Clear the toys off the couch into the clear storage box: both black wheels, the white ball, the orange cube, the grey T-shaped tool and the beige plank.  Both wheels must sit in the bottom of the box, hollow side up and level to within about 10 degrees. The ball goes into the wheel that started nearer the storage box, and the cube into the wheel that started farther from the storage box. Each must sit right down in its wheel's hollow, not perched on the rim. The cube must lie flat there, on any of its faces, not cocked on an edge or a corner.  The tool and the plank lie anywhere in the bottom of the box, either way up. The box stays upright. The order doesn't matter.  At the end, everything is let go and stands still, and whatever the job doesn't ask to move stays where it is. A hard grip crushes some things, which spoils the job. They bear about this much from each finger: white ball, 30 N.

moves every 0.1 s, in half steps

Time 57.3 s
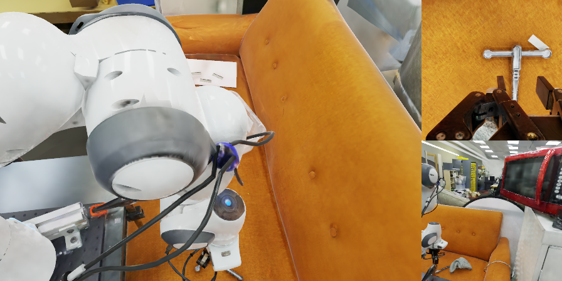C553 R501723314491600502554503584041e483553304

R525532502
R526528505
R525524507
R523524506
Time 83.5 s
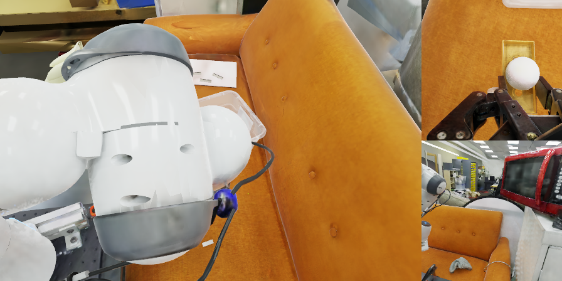C553 R486712354484593533591500542039e483553295

R489352555468472489490
R491368580469474487490
R492402595473478486490
R491430603479480488490
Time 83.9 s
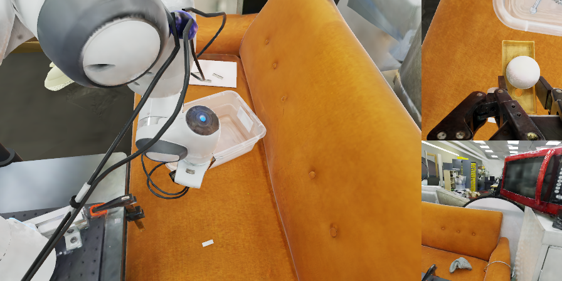C553 R485695365488598517584501554039e466531321

R491456603482484490490
R499480570489490494490
R506496572489488494490
R510506580489486494490
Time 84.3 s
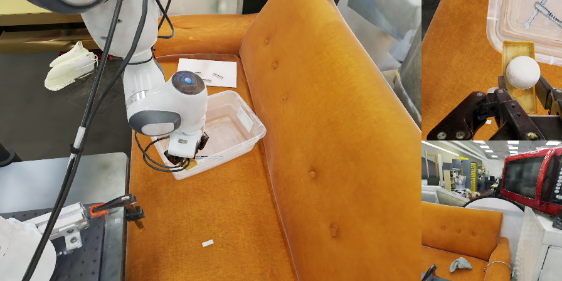C553 R482690375492599509581501559039e452526336

R510510597487484493490
R506510587491488495490
R501526594495492496490
R501540594496494499490
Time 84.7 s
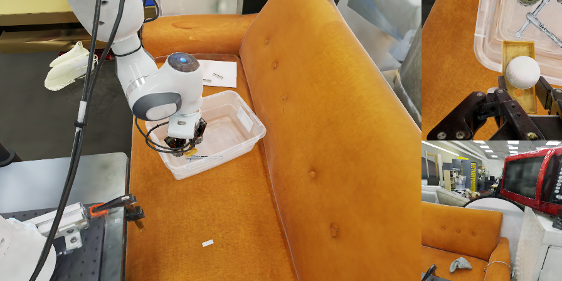C553 R481689386495600505578500562039e444528344

R505550599
R509546582
R507562577
R506578572
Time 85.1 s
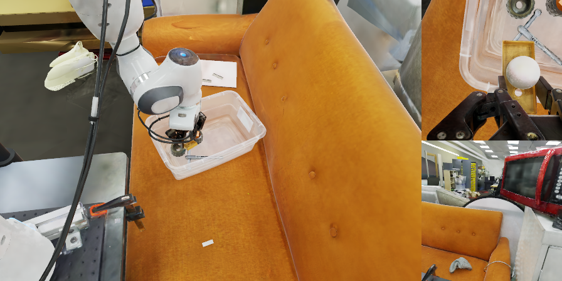C553 R481694395496600505578500563039e442534349

R504592573
R504608567
R502612560
R503604552
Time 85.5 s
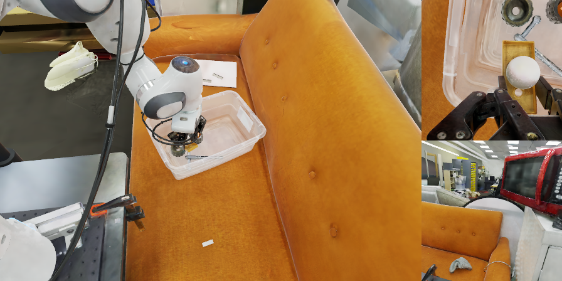C553 R481705400495600504578501563039e443545354

R503592546
R504580542
R503568539
R501558539
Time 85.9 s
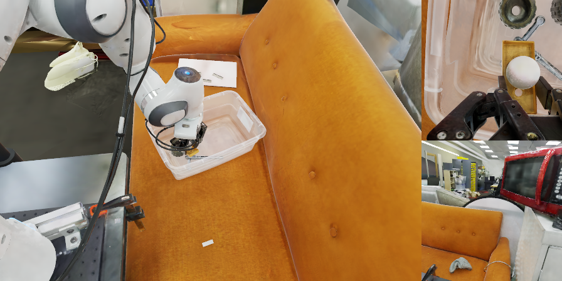C553 R482715402495600503578502563039e444554357

R499544534
R497538533
R496536530504498499490
R494536528
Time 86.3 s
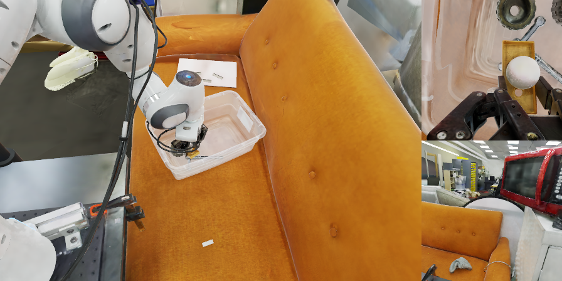C553 R482718403496600503578502563039e444557357

R494538528
R496540528
R496538528
R498532529
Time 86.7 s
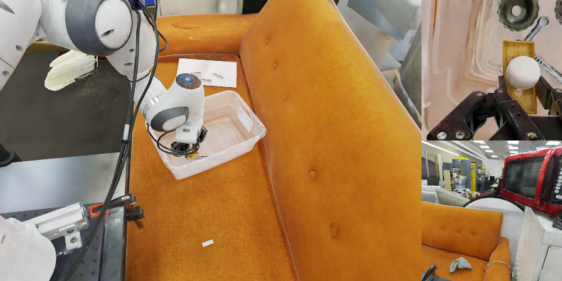C553 R482720403495600503578502562039e444560358

R499526527
R499522527
R497518527
R497518527
